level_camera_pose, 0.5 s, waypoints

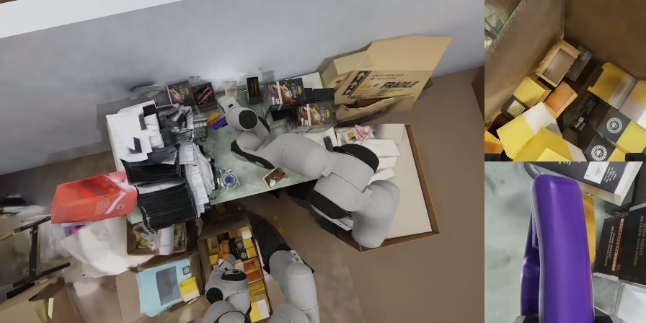R -56 996 310, -29 90 32, -48 -42 77, 30. L -104 1159 -460, 0 100 -1, 64 0 77, 74. Camera 1137, 1 100 9, 100 -1 0
R486749327471590532452458577030 L474790135500600499564500577074

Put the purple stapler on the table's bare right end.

R506734308485597517480480596023
